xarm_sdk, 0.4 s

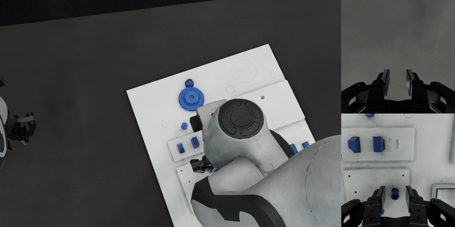R 337 -113 54, 0 0 -100, 16 -99 0, 30. L 430 290 181, 0 0 -100, 18 -98 0, 26. Camera 157 26 1007, 31 -6 -95, -18 -98 0
right.set_servo_cartesian([337.4, -113.5, 53.7, -179.8, 0.2, 8.9])
right.set_gripper_position(302)
left.set_servo_cartesian([429.9, 290.4, 181.2, 180.0, 0.2, 10.3])
left.set_gripper_position(258)

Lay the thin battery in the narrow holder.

right.set_servo_cartesian([330.8, -184.9, 79.4, -180.1, -0.4, 9.9])
right.set_gripper_position(303)
left.set_servo_cartesian([429.8, 290.4, 181.1, 180.0, 0.2, 10.2])
left.set_gripper_position(262)
